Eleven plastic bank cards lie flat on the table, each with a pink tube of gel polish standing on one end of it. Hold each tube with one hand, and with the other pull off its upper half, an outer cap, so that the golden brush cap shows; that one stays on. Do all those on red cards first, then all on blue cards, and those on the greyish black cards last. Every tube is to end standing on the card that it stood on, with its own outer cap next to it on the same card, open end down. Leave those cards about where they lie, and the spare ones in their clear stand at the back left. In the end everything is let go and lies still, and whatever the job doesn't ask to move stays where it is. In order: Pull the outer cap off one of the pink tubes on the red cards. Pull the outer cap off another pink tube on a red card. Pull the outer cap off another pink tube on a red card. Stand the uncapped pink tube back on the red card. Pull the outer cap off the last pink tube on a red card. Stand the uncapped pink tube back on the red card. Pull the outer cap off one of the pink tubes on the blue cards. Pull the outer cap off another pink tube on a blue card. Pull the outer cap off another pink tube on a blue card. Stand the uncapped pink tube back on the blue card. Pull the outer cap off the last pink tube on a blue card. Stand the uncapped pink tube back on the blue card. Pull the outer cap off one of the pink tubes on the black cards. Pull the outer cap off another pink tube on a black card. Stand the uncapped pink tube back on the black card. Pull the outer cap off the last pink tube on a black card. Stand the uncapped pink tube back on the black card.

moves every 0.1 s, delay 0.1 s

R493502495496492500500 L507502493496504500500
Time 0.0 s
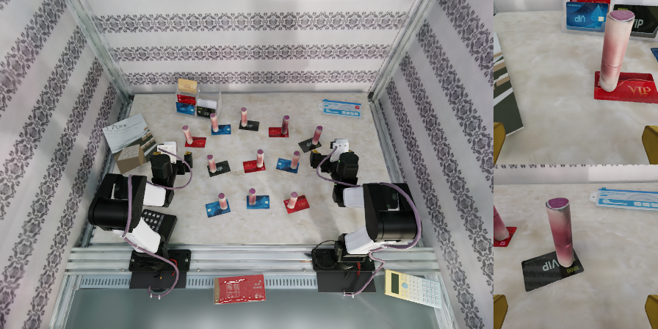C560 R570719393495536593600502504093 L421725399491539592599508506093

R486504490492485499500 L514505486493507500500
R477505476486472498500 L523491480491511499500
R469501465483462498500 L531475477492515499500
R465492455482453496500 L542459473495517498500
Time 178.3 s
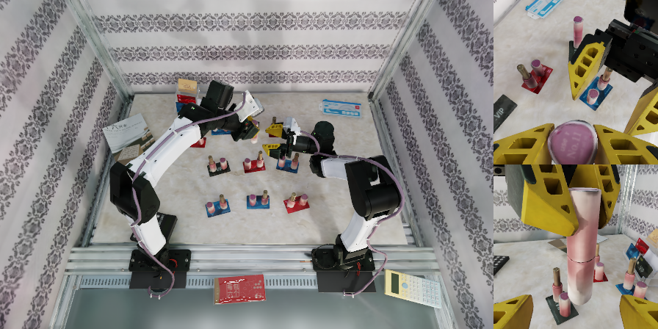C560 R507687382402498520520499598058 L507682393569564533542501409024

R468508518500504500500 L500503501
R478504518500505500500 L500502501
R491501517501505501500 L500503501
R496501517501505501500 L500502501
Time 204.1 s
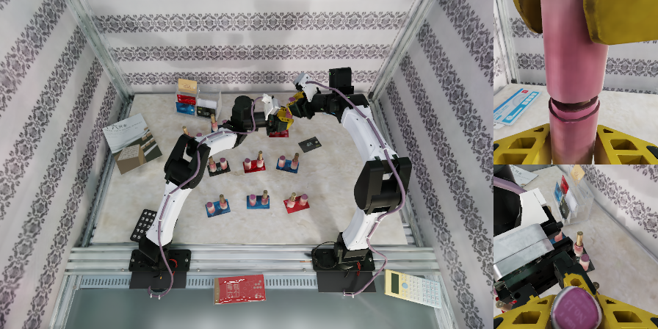C560 R529675410425547547552497586023 L544694414599502511511498401024

R503459493505496503490 L499529498492500504490
R512468485504496502490 L499521497494500503490
R525491482502498501490 L499509497504500499490
R536502481503498500490 L499501497512500495490
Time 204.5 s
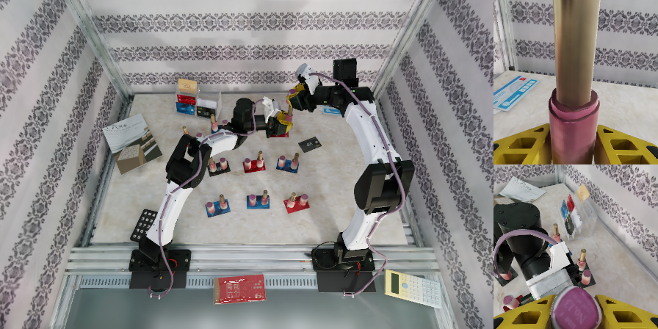C560 R528666409421542545548496588023 L544699415599506512512493401024

R542528491505499499490 L499506497510501495490
R541547502507499498490 L499512496506501496490
R534563510507499497490 L499513496503501497490
R530567516509500496490 L499510496
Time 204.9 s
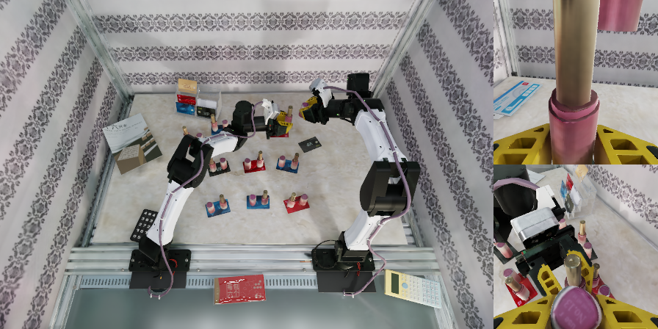C560 R541681405422545544550502587023 L544700415599502512512498401024

R526572519510500495490 L499505496
R526577519510500494490 L499502496
R520573517510499495490 L499502496
R514567515510499496490 L499503496
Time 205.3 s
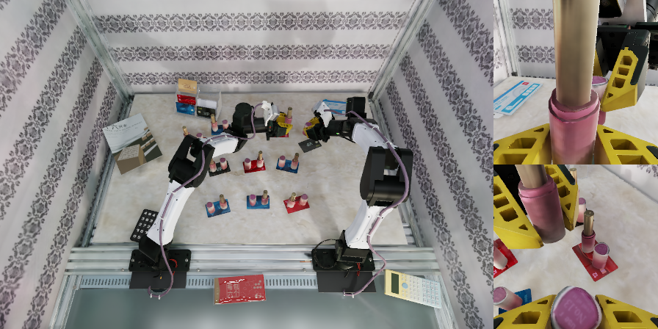C560 R548709406424548543551504586023 L544701415599501512512499401024

R509553514509499497490 L499503496
R507541513509499497490 L499503497
R507520512509500498490 L500502498
R506506509507500498490
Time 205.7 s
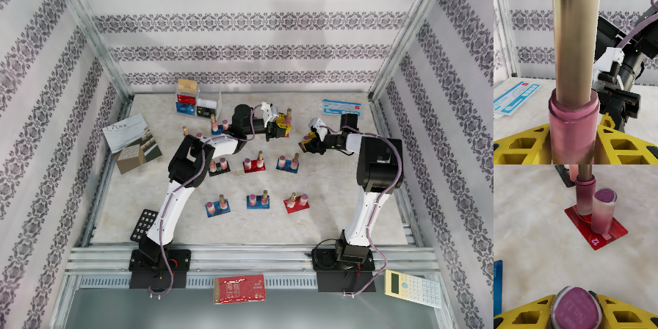C560 R549729407424550541550505586023 L543702414599500512512500401024

R506498507506500498490
R506497507505500498490
R506497507505500498490
R506497507505500498490
R506497507505500498490
R506497507505500498490
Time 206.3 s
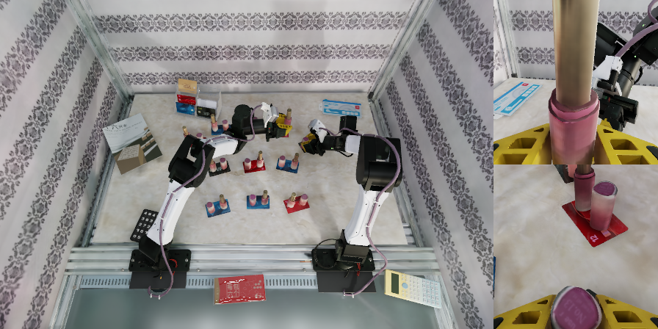C560 R549730407424549542550503587023 L544702414599500512512500401024

R506503506505500499490
R505509506504500499490
R503510504
R501507501
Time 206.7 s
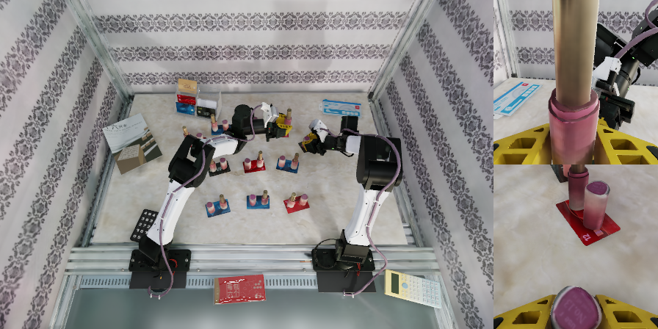C560 R551731409424549544550499587023 L544702414599500512512500401024

R500502501
hold
hold
hold
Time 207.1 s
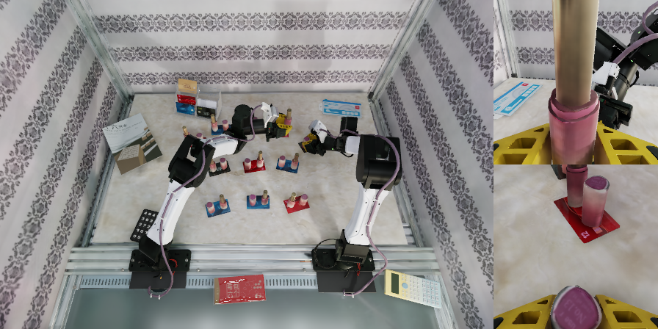C560 R551732409424548544550498587023 L544702414599500512512500401024

hold
R500502499499500500536
R500502499499500500536
R500502499499500500528
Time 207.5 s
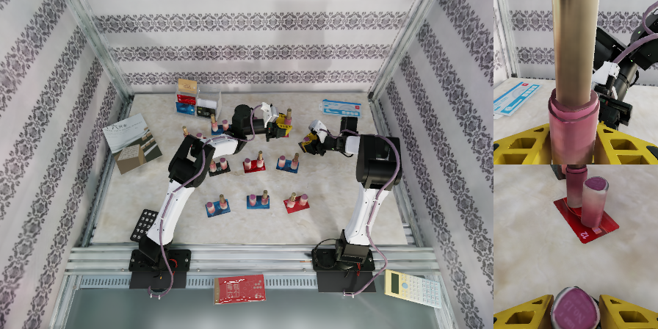C560 R551732409424548544550498587043 L544702414599500512512500401024

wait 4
R501488498
R503476497
R505460492497500501500
R508443489497500501500
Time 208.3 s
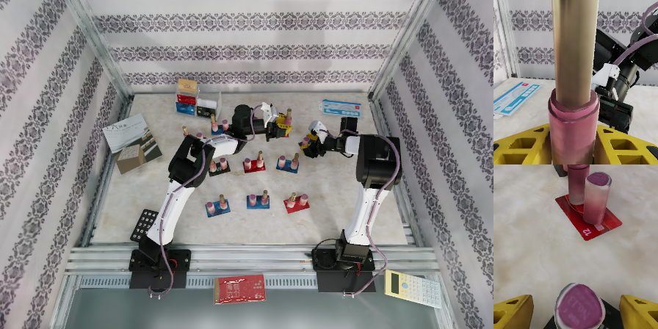C560 R551733408424549543550501587058 L544702414599500512512500401024

R503418487498501501500
R497403483499502501500
R489399477498502500495
R484403473496502499495
